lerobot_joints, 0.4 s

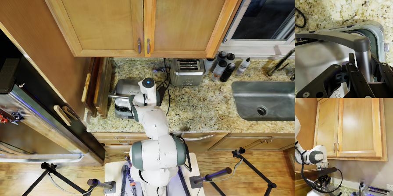R joints 0 -13 -4 -146 -4 145 -66, 482 -30 235, 18 -2 -98, -88 44 -18, 25. Camera -130 57 1438, 46 -6 -88, -13 -99 0
{"j1.pos": 0.3, "j2.pos": -12.7, "j3.pos": -3.7, "j4.pos": -146.3, "j5.pos": -3.6, "j6.pos": 145.0, "j7.pos": -65.6, "grip.pos": 30}

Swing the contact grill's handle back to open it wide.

{"j1.pos": 0.7, "j2.pos": -21.4, "j3.pos": -0.6, "j4.pos": -150.9, "j5.pos": -1.8, "j6.pos": 142.2, "j7.pos": -56.2, "grip.pos": 0}
